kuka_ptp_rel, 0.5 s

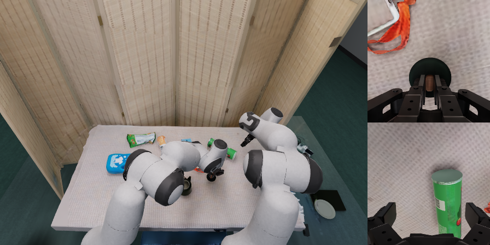R joints -8 21 -9 -111 24 136 54, 627 -402 184, 18 19 -97, -73 68 0, 85. L joints -34 32 -10 -111 10 142 -79, 452 -177 66, 0 1 -100, -27 -96 -1, 10. Camera -96 21 1134, 68 -2 -73, -1 -100 2

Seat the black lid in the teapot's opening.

R: PTP_REL {A1 0.78, A2 0.27, A3 1.13, A4 -0.33, A5 -0.19, A6 0.68, A7 0.05}
L: PTP_REL {A1 6.45, A2 -21.84, A3 -0.75, A4 -23.68, A5 -6.04, A6 2.43, A7 9.12}
L: GRIP(0.1)
